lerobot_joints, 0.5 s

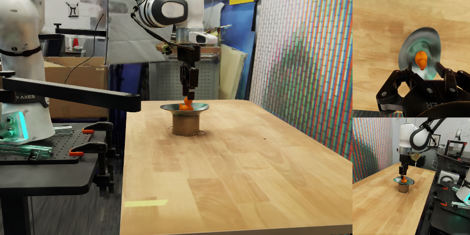R joints 6 8 10 -138 -2 146 7, 476 135 127, -1 0 -100, -18 98 0, 60. Camera 384 -1047 339, 4 97 -23, 100 -4 1
{"j1.pos": 6.2, "j2.pos": 8.4, "j3.pos": 9.5, "j4.pos": -138.0, "j5.pos": -2.4, "j6.pos": 146.1, "j7.pos": 7.2, "grip.pos": 72}

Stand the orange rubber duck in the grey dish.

{"j1.pos": 6.0, "j2.pos": -3.0, "j3.pos": 9.7, "j4.pos": -136.5, "j5.pos": 0.7, "j6.pos": 134.1, "j7.pos": 4.3, "grip.pos": 100}
